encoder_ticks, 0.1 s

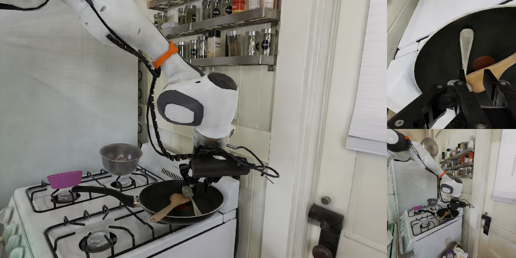R joints 3 15 -22 -125 44 134 -114, 560 -102 145, 19 38 -91, -89 45 0, 27. Camera 77 -629 456, 64 75 -19, 76 -65 4
2084,2222,1801,626,2547,3575,748,27

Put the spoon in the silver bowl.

2086,2233,1807,627,2558,3585,743,28
